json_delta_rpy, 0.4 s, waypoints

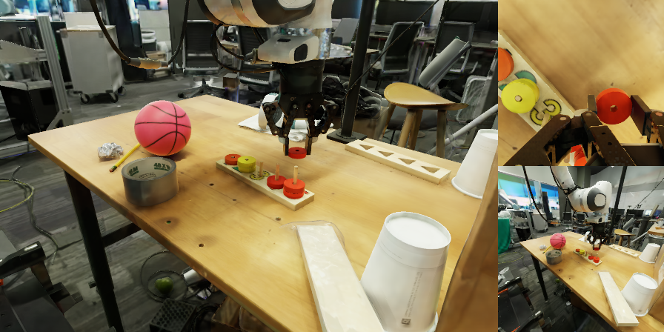R 637 -53 57, 2 -1 -100, 74 -68 2, 35. Camera 148 -384 305, 65 61 -44, 69 -72 2

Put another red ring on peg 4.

{"arm": {"position": {"x": -21.1, "y": -2.8, "z": 35.3}, "rotation": {"roll": 0.2, "pitch": 1.4, "yaw": 22.0}, "grip": 0.00}}
